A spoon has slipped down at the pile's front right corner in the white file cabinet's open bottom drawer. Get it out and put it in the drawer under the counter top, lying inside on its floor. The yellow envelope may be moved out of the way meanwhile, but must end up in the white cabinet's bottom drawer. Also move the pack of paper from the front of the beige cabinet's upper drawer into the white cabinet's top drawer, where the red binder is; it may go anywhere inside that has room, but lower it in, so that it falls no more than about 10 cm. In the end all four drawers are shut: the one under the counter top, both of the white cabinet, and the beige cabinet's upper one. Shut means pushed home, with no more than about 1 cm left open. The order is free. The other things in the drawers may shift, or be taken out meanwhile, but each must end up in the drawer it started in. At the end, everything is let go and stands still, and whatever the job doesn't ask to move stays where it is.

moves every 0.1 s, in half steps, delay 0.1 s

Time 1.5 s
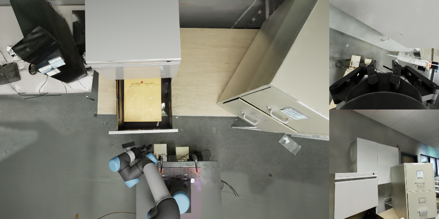C586 R470862211559575528572435523051

R417620538501456465489
R418618545501456465494
R421610559501454465495
R419604570502456463500
R430576598499456464500
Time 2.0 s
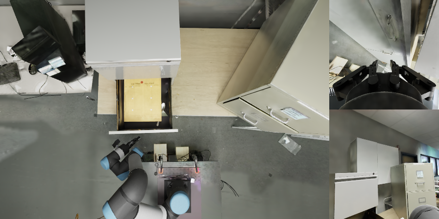C586 R451888222564558551539419543040

R438552619499456464500
R468504626499462471500
R489476620500468477500
R516468592499478487500
R524482567500482493500
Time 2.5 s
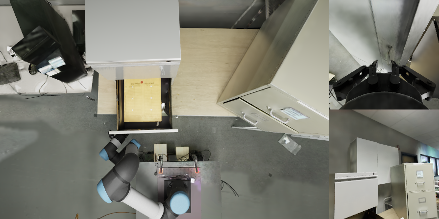C586 R441892248557543570506413549040

R522496528499492497500
R511502512
R504504498
hold
hold
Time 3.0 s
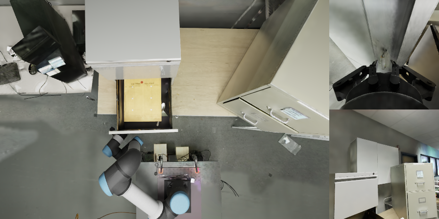C586 R443891254554542573502413549040

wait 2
R511512512
R522524525
R528530534500498500494
R525528532500498500494
R521520527500498500481
R519518526500500500487
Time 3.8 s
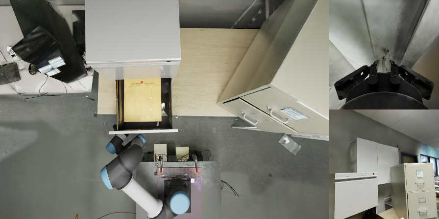C586 R448896260553542573501413549034

R512510515500500500482
R506506506500500500494
R501502498500500500493
R498502499
R498502499
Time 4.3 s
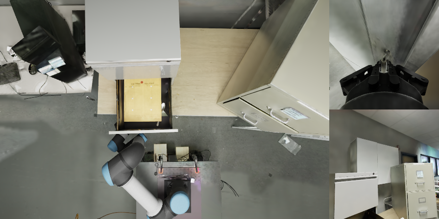C586 R450897262553542573501413549015

R499502497
R499500497500500500495
R499500497500500500495
R499500487497502501490
R499502476496502500492
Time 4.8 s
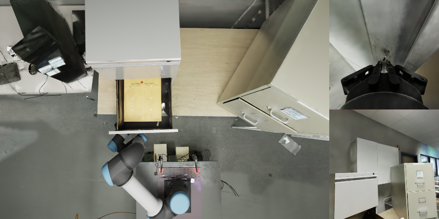C586 R450897262554542573502413549012

R497502451492504497492
R498502435490504496492
R498502416484506495490
R498502409482506496490
R497502404480506495490
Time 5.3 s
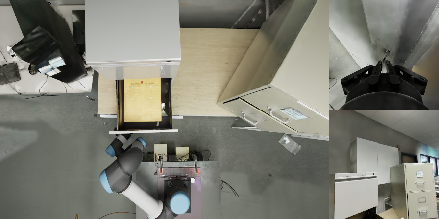C586 R449897249557546568502416555012

R497502404482506496490
R499502403482506496490
R498502402480506497490
R499504403479506496490
R499504403480506495490
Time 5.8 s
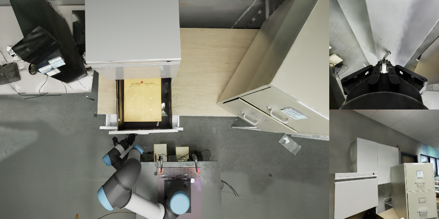C586 R448897228562553558502425566012

R498504402480506495490
R499504400480506495490
R499504400480506495490
R499504400480506495490
R500504413482504496490
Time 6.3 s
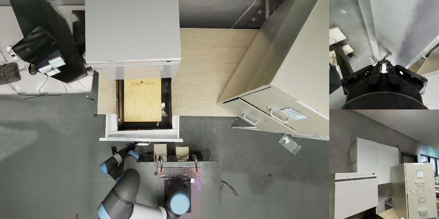C586 R448897207566558547502435576012

R501504423483504497490
R503504454492502497518
R503504476496502500518
R503504492498500499518
R501504494498500499509
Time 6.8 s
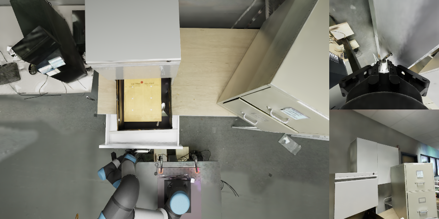C586 R448897196568560542502441581025

hold
hold
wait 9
R484486492501502503500
R467472482503502507500
R449448475510506518500
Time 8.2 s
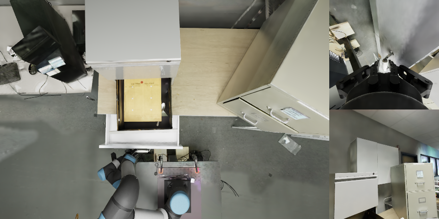C586 R446896195569560541503441581030

R442434476516510527500
R444400488527516540500
R450378502531520548500
R468358520536520556507
R478358531536518556507
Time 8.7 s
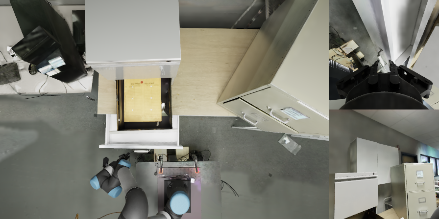C586 R435876192556569546528432568030

R495358542538518557513
R502362546536518556507
R511364550536518556512
R515366552537518554506
R519370552539518555511
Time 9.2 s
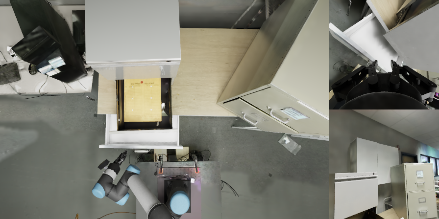C586 R434845201531573561565437542046

R521372553539518555505
R523374554536518556511
R523374554536520556506
R525378554536520556511
R527378555536520556506
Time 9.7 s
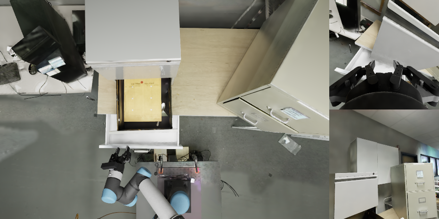C586 R438816213512561578592464515059

R528380557534520554510
R528380560533520556505
R529382563535518557510
R530380566535518557506
R530382568535516557510
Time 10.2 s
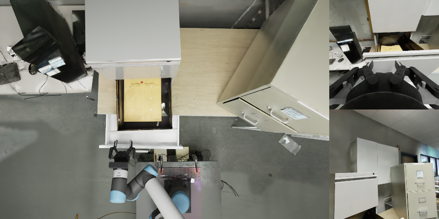C586 R444789227502540591600506495072

R531380571534516559505
R532382577534512559510
R533384579532512558506
R535386583534508559505
R537386584534508559500
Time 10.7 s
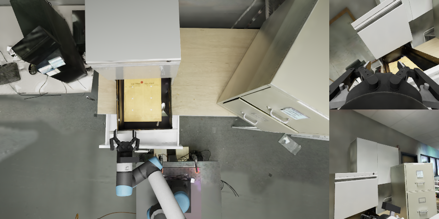C586 R451763244499515599585551493085

R538388590534504559500
R541388594533500561500
R541392596534496559500
R540394598532494558500
R540398603533490556500
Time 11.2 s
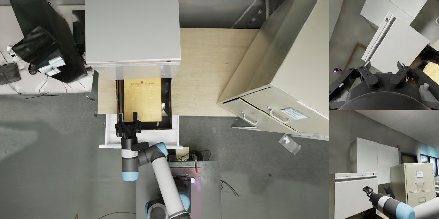C586 R460738265499488599552585510085

R539400604532486555500
R534408608533484553500
R527416609529482551500
R517438593524484541500
R510456575519486531500
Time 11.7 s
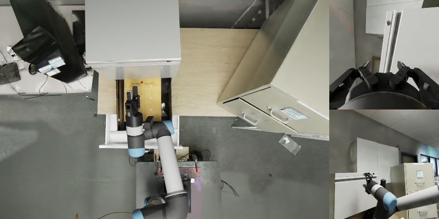C586 R467717289498464593510593536085

R503480540511494516500
R503492518506498506500
hold
hold
hold
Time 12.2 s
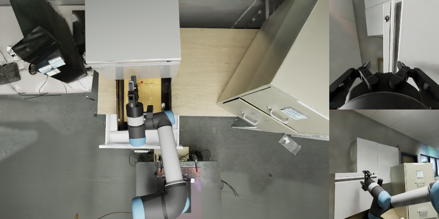C586 R467713296498458591499591542085

hold
R502488523
R502476546
R500472557
R500476552
R500484538
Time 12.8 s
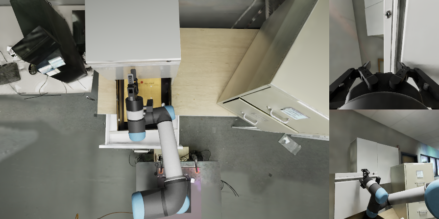C586 R467709303498457590500590543085

R501488529
R499494516
R500498512
R501498506
R501494503
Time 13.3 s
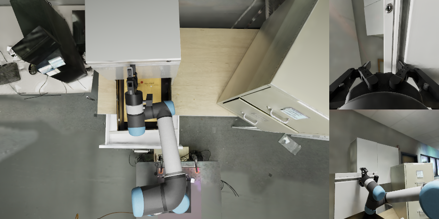C586 R467707308498457590500590543085

R502492501
R501490498
R501492494
R501492491
R501494487
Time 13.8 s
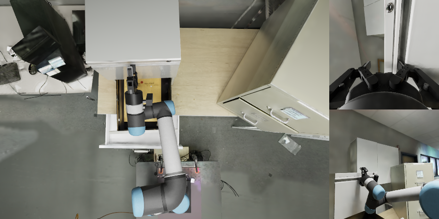C586 R467706308498458591500591542085

R501494484
R500494486
R499492490
R500492493
R500492493
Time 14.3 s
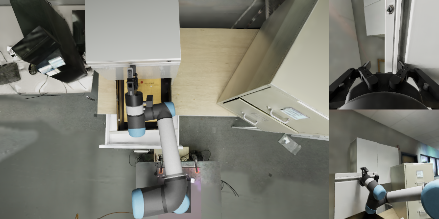C586 R467706307498458591500591542085

R500492493
R499494494
R499494494
R499492494
R499492478
R499494460
R500494436
R500492429
R501492423
R501494423
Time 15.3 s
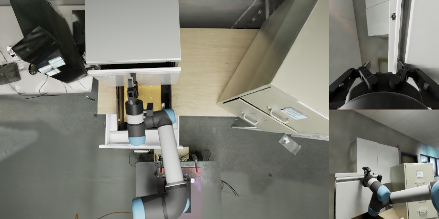C586 R468706297499458591500591542085

R500492420
R499492422
R499492422
R499492422
R499492422
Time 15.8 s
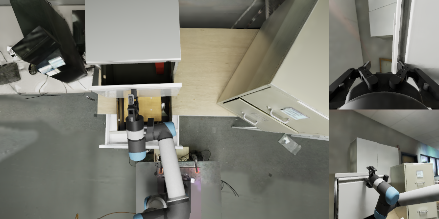C586 R468706280499459591500591541085

R499492422
R499492419
R499492419
R498492421
R498492421
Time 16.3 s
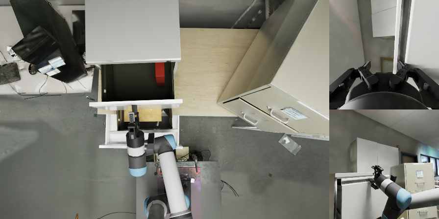C586 R469706263499459591500591541085

R498492421
R499492419
R498492421
R498492421
R497492422
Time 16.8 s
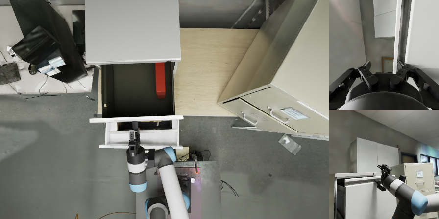C586 R469706247499459591500591541085

R497492422
R496492431
R497492441
R495492466
R494492482
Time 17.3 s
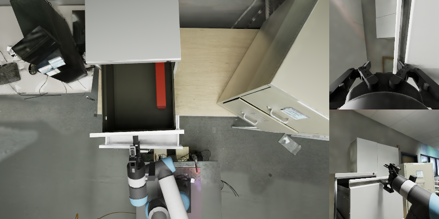C586 R469706233499459591500591541085

R494492494
R494492494
R494492494
R494492494
R494492494
R494492494
R494502482
R495512471
R503524450497504501500
R513530442492510502500
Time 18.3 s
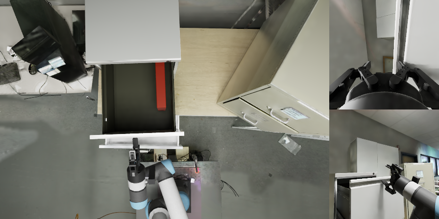C586 R469707228499458591500591542085

R554536451486524503500
R589538471482534506500
R629536498480542506490
R642534511479544508490
R652530524480544506484
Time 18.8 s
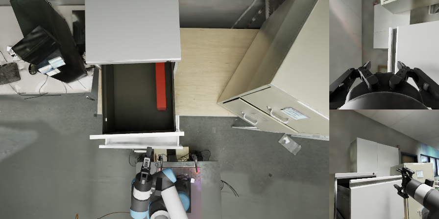C586 R487714221522469593504595531080

R650528528480542509493
R650526535480538509488
R649524537482536510494
R649524537481532507489
R650524535483528508494
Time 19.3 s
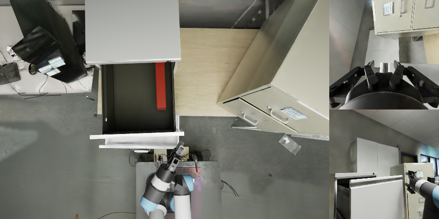C586 R521719227551484584505599515063

R652522529482522510489
R652520524482520510494
R652520517481514512489
R651520514481512512494
R654520506481506512489
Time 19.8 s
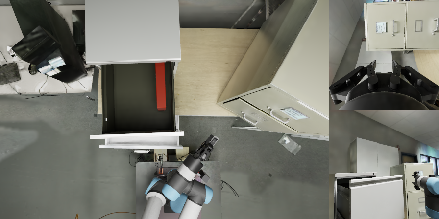C586 R555723233565500576499600501049

R653520504481504512494
R654522499481500512494
R654522499482498514500
R655524498482492514500
R655526498481490516500
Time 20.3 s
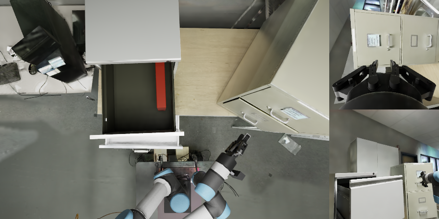C586 R590727233565517574490599486040

R649530506481486516500
R644532515481484516500
R610534528483482515500
R578534537487484513500
R537522528492490509500
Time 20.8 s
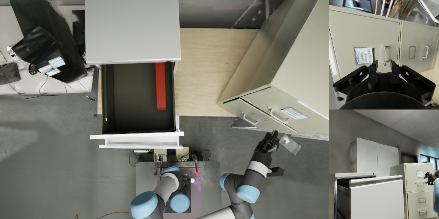C586 R619733236553534578482594471040

R519512512497496505500
R503506499
R503506499
R504506500
R504506500
R503504499
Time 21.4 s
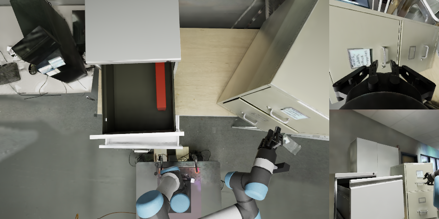C586 R622735239549537579480593468040

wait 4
R515512521
R529524544
R538532559
R537528558
R530522547500500500481
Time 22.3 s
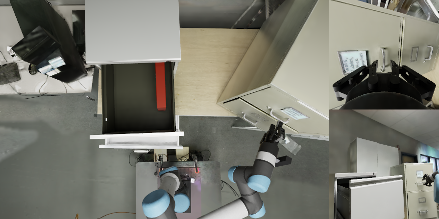C586 R628740246549538578480593468040

R523516538500500500481
R511506521501500498477
R504500509501500498491
R499496502501500498491
R498498499500500500495
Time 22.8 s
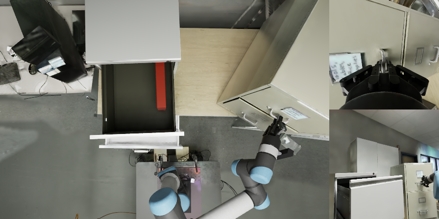C586 R631742251549538579480593468016

R498498499500500500491
R498500499500500500495
R492502490497500501492
R485500479496500502493
R471502456495500504493
